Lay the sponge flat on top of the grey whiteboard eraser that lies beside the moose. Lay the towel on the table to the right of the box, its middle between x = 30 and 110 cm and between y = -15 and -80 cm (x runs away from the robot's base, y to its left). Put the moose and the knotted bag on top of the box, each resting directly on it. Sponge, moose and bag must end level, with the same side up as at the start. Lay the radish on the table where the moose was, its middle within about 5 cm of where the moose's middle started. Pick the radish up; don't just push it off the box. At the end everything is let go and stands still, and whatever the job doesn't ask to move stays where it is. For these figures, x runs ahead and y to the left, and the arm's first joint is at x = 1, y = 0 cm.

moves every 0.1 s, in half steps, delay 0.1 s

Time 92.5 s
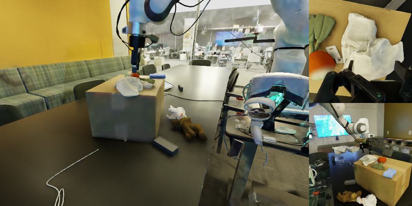C522 R477536435492600499500499400085e595428430

R475506505
R479502506
R482498506
R482496506505498504500
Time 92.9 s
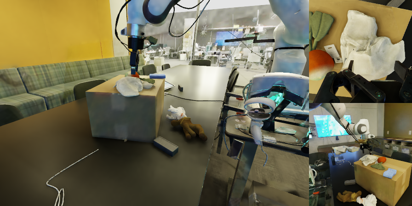C522 R476537435491600499501499400085e594429430

R486496504
R490500502
R496502502
hold
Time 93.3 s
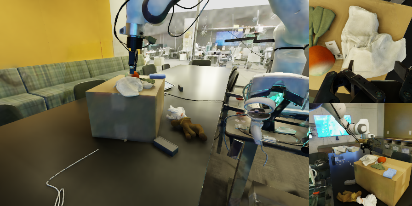C522 R474536435490600500502500400085e594430430

hold
hold
hold
hold
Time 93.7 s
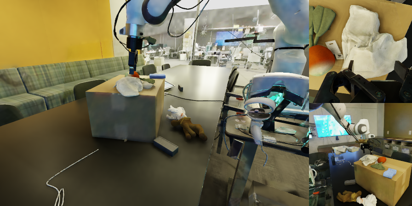C522 R474537435490599500502501400085e593431430

hold
R498518496
R495536491
R494550492
R492556494
R494542498
R494522500
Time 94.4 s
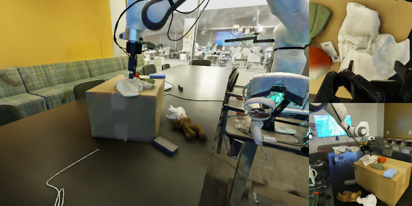C522 R473545434490600500502500400085e591433429

R496506502499502502460
R496496502499502502460
R497496500500502500460
R501498498498500499460
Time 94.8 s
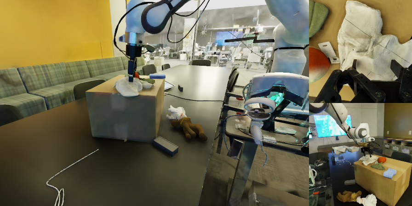C522 R472544434489599500502501400058e590434430

R504502498498500499460
R506504500498500499460
R510506498500500497460
R510508498498500496466
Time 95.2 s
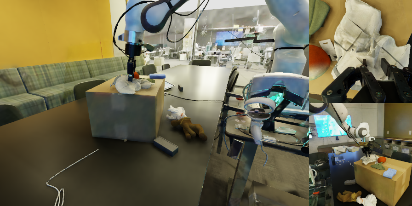C522 R472544435489599500502501400025e590434430

R510508498498500496475
R510508498498500496484
R510508498500500497486
R508506496498500499487
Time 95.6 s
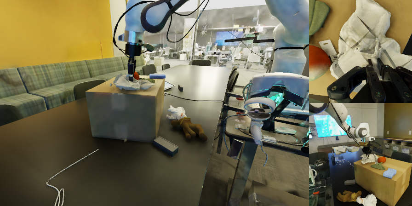C522 R472544435489599500502501400013e590434430

R507506498498500499487
R507506498
R507506498
R507506498
